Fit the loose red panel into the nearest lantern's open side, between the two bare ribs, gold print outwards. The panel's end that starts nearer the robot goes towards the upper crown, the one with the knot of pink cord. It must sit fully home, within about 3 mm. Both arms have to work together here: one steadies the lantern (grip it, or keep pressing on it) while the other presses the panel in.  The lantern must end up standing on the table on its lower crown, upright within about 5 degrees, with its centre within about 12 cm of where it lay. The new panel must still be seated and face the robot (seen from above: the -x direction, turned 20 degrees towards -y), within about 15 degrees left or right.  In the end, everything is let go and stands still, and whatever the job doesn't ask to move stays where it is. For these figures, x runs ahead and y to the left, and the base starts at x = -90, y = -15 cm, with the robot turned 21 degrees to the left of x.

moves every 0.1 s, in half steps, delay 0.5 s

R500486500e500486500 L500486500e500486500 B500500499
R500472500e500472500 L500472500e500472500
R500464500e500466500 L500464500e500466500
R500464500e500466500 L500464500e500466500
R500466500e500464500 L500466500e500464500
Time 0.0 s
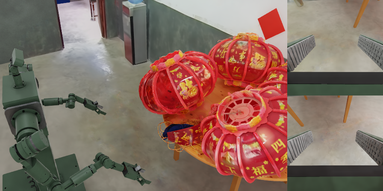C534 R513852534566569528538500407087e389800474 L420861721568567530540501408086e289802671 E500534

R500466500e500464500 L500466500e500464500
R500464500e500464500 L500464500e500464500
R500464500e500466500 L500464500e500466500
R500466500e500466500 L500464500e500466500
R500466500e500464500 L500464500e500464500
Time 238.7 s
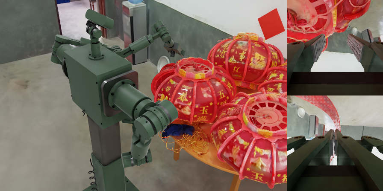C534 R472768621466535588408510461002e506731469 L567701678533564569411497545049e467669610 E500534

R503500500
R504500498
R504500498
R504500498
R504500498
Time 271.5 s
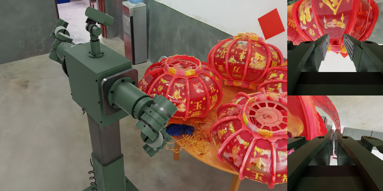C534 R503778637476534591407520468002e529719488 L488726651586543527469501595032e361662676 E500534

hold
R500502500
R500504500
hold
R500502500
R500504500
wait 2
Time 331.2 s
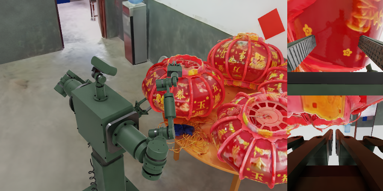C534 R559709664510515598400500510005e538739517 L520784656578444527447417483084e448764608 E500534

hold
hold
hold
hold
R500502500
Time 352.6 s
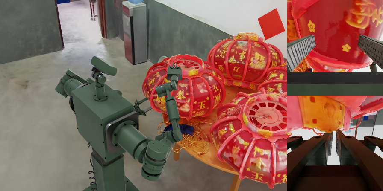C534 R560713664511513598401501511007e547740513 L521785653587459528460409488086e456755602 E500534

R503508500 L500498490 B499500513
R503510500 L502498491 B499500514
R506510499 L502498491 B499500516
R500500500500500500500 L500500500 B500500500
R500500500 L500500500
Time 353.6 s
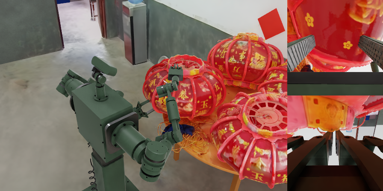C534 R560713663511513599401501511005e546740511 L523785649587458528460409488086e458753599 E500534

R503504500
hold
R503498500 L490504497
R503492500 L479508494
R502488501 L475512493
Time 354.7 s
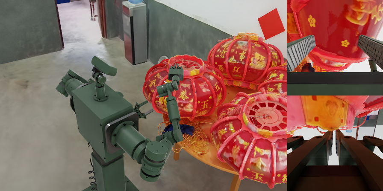C534 R562711662512514598401500513005e546739512 L519787646587459527460409489086e457755598 E500534

R497494500e473502512 L476506491500496497500e495508503
R494498501 L475506493500494497500
L475506493498492499500
L475506490497494498500
L475504490497494498500
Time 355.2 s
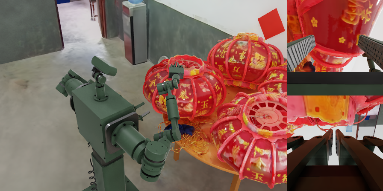C534 R562709662513513598401501513005e544738513 L513789644585458531459409488086e455757597 E500534

L479504494
L481504492498496499500
L476504491498494499500
L475506490498494499500
L475506490498494499500
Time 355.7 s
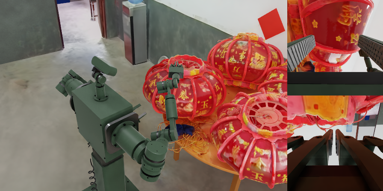C534 R562709662512513598401500513005e541739514 L506790641582456537458410487086e454759596 E500534

L476504491498494499500
L482504494498494499500e497504508
L481504492498494499500e497506508
L475504493498494499500
L476504491498494499500
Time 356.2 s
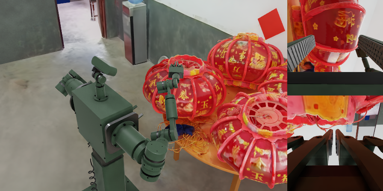C534 R562709662512513598401500513005e541739514 L499791639579455542457411486086e452761594 E500534

L478504493498494499500
L481504492498496499500
L482504494500496497500
L485504496
L488502496498498499500
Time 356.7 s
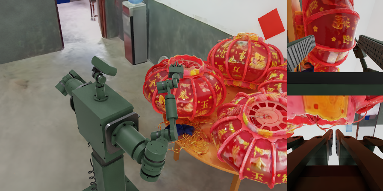C534 R562709662512513598401500513005e541739514 L494792637576455547456411485086e451763594 E500534

L488502496498496499500
L488502496
L488502496500498500500
L490502497498498499500
L491502495
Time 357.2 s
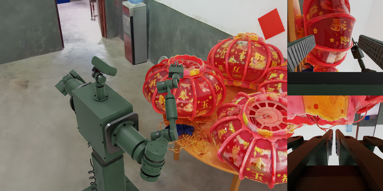C534 R562709662512513598401500513005e541739514 L489793636573454550455412484086e449765593 E500534

L492502497500498500500
L492502497
L492500497500498500500
L494500498e500502510
L496502499500498500500e500502510
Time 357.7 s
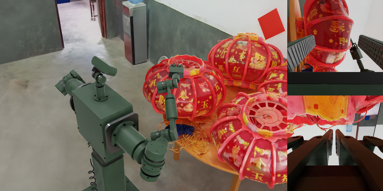C534 R562709662512513598401500513005e541739514 L486793634572453552455412484086e448766592 E500534

L494502501
L494500498
L496500499498498499500
L496500499
L496500499
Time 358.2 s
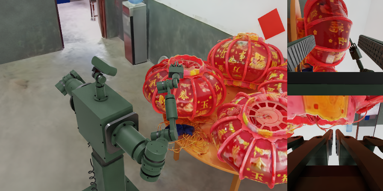C534 R562709662512513598401500513005e541739514 L485794634571453553455412483086e448766593 E500534

L496502499
L495502496
L495500496500498500500
L496500499
L496500499
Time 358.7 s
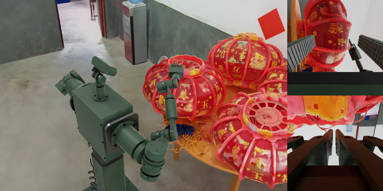C534 R562709662512513598401500513005e541739514 L483794633570453554454413483086e447767592 E500534

hold
hold
hold
hold
hold
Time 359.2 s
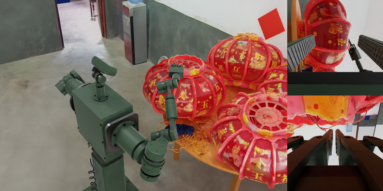C534 R562709662512513598401500513005e541739514 L482794633569453554454413483086e447767592 E500534

L509504505499500502488
R500500500 L520506510499502504488
L524506511499504504492
R500502500 L524506511
L515502507500502503500
L515502507500502503491
L523506510500502503491
L524506511502504504493
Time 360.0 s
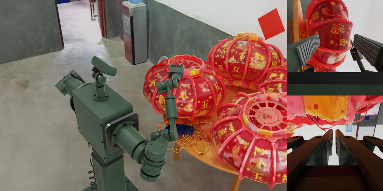C534 R562709662512513598401500513005e541739514 L486796635572456554456411485071e448766593 E500534

Re512494497 L523506513499504504500
R500502500e512494497 L514504508
L515502507500502503491
L523506510502504504491
L524506511500504503493
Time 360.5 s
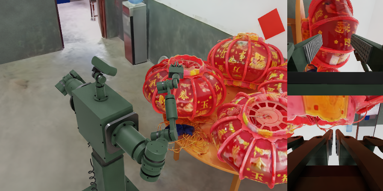C534 R562709662512513598401500513005e541739514 L491797637574458552459410485061e449765594 E500534

R500502500 L523506510499502504500
L515502507
L515502507500502503491
L521506512500504503491
L523506513500504503493
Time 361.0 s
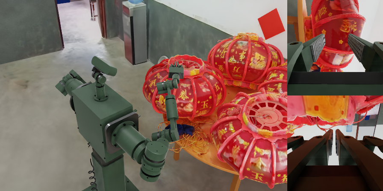C534 R562709662512513598401500513005e542739513 L496799640577460550462409487050e450764596 E500534

R500502500 L524506511499504504500
Re510494497 L515502507
Re512492497 L515502507500502503490
L523506510502502504490
L523504513502502504493
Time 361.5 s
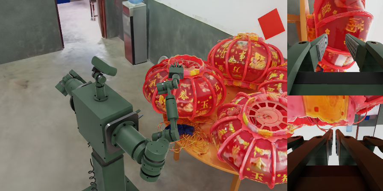C534 R562709662512513598401500513005e543739513 L502801643580463548464407488039e451763597 E500534

R500502500 L523506513499504504500
L515504507
L515502507500502503491
L523506510500502503491
R500502500 L524506511500502503493
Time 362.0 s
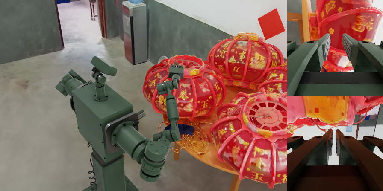C534 R562710662512513598401500513005e544739513 L508803646582467546468406489027e453762599 E500534

L521506512499504504500
L514502508
L515502507500502503492e501498493
L523504510500504503492e501498493
Re510494497 L525504510500504503495
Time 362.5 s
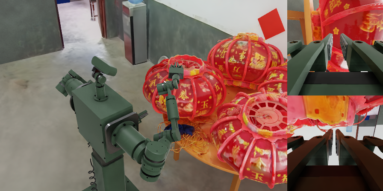C534 R562710662512513598401500512005e544739512 L513805648584469544470405490016e453761600 E500534

R500502500e510492497 L524506511501502506505
L515502507500502503505
L513498505500502500496
L518500509
L518500509500502503500
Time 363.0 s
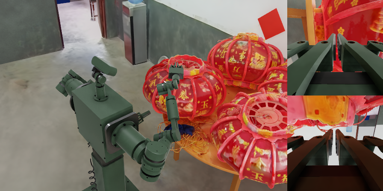C534 R562710662512513598401500512005e545739512 L518807650586472542473404492003e454760600 E500534

R500502500 L517500508
L515496507
L513496505
L513496505
R500502500 L511496506
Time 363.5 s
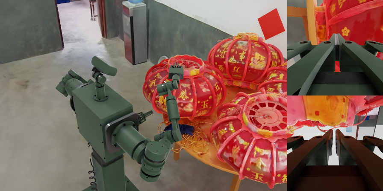C534 R562711662512513598401500513005e546739512 L523807653588475540476403492000e455759602 E500534

L509496505e499500492
L510496503e500500490
L510498500
L508498503
L506496502
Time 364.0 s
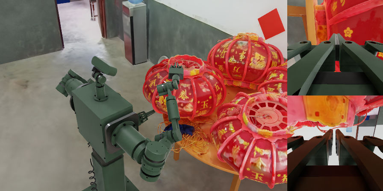C534 R562711662512513598401500512005e546739512 L526807655588475540476403492000e455758602 E500534

R500502500 L506496502
L506498502
Re508492499 L506496502
Re508492499 L503496502
L504498501
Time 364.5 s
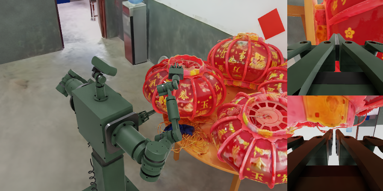C534 R562711662512513598401500513005e546739512 L528806655588475540476403492000e455758602 E500534

L506498502
L506498502
L504498501
L503496502
L503496502
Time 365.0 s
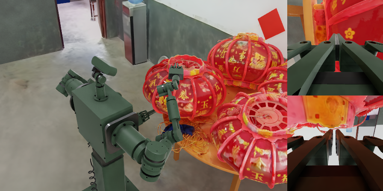C534 R562711662512513598401500513005e547739511 L530806656588475540476403492000e456757602 E500534

L504498501
L506498502
L506498502
L504498501
hold
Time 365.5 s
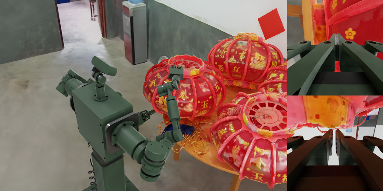C534 R562711662512513598401500513005e547739511 L530806656588475540476403492000e456757602 E500534

hold
hold
hold
R500504500 L502496501
R500506500 L503492502
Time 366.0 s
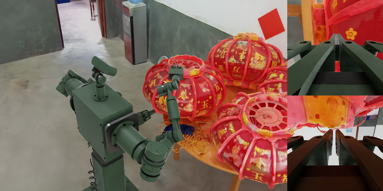C534 R562711662512513598401500513005e547739511 L532806657588475540476403492000e456757602 E500534

R500506500 L504492501
R500504500 L504494501
R500504500 L503494502
R500504500 L502494501
R500504500 L502496501
L502496501
L502496501
R500502500 L502496501
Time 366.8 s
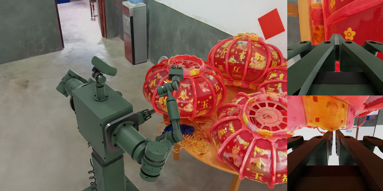C534 R562713662512513598401500512005e547740511 L533804657588475540476403492000e457755602 E500534

R500504500 L503494500
L503496500
L502496501
L502496501
L502496501
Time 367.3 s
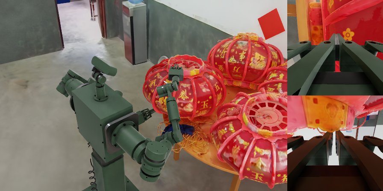C534 R562713662512513598401500512005e547740511 L533803657588475540476403492000e458754602 E500534

L502496501
L503494502
L503494502
hold
hold
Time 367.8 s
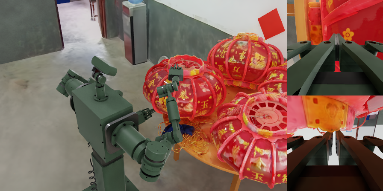C534 R562713662512513598401500512005e547740511 L534802658588475540476403492000e458754602 E500534

hold
hold
L489504494
L479506488
L477508487
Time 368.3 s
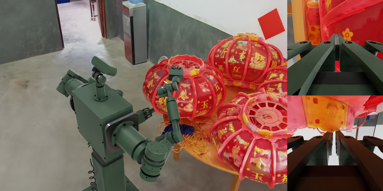C534 R562713662512513598401500512005e547740511 L534801658588475540476403492000e458753602 E500534

L477508487499502502500
L477506487
L479504488
L477502490502502501500
L476498489
L479498488501502498500
L480492490501506498500
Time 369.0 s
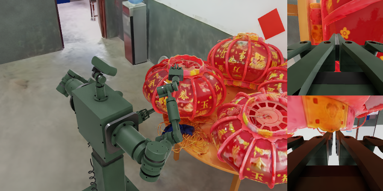C534 R562713662512513598401500512005e546740511 L528803655589475539476403493000e458754601 E500534

L477488490503508500500
L479486491504508498500
L482488494503506500500
L482486494503506500500
L481482492502506497500
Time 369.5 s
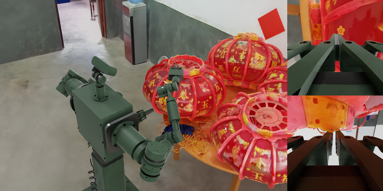C534 R562713662512513598401500513005e546740511 L521802651590474536475403492000e457755600 E500534

L482482494504506498500
L482484494503508500500
L482482494503506500500
L484480495504506498500
L487478495502508497500
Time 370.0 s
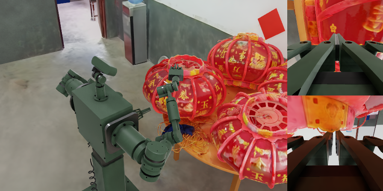C534 R562713662512513598401500513005e546740511 L516797649591471529473404491000e456756600 E500534

L485480496501506498500
L485480496503504500500
L488478496504504498500
L488476496504506498500
L488476496504506498500
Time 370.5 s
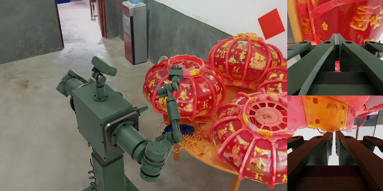C534 R562713662512513598401500513005e546740511 L512792647593469522471405490000e456756601 E500534

L490476497502504497500e501498493
L491476498501504498500e501498493
L491476495503506500500
L491474495504506498500
L491474495504506498500
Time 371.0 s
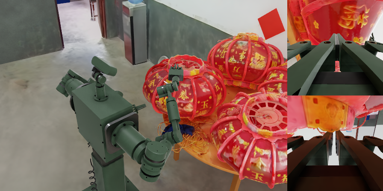C534 R562713662512513598401500513005e546740511 L508786646593467517469406489000e457756602 E500534

L491474498502504497500
L491476498502504497500
L491476498504506498500
L496474499
L497474500
